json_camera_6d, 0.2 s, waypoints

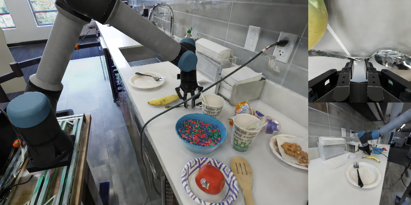R 165 8 812, 3 100 -3, 100 -3 -2, 22. Camera 490, -4 -83 -55
{"arm": {"position": [0.165, 0.008, 0.812], "rotation": [0.018, 0.028, 0.999, 0.999, -0.029, -0.018], "gripper": 0.022}}

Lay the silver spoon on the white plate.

{"arm": {"position": [0.165, 0.003, 0.808], "rotation": [0.018, 0.027, 0.999, 0.999, -0.027, -0.017], "gripper": 0.022}}
